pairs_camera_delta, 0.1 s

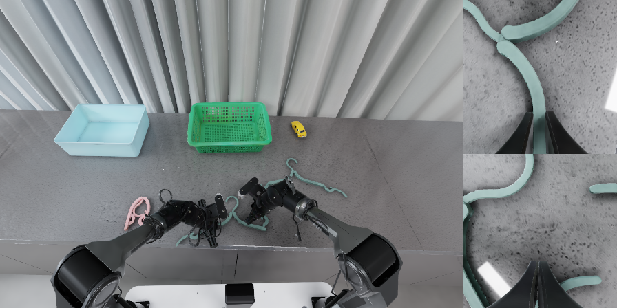R 91 207 827, -22 45 86, 68 -56 47, 0. L -52 250 791, 40 44 80, 33 74 -58, 9. Camera 788, 2 -63 -78

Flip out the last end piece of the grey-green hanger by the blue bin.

R: position x=+37 y=+2 z=+1 rotation rx=-2.0 ry=+3.7 rz=+2.8 | L: position x=+0 y=+0 z=+0 rotation rx=+0.0 ry=+0.0 rz=+0.1 grip=-9
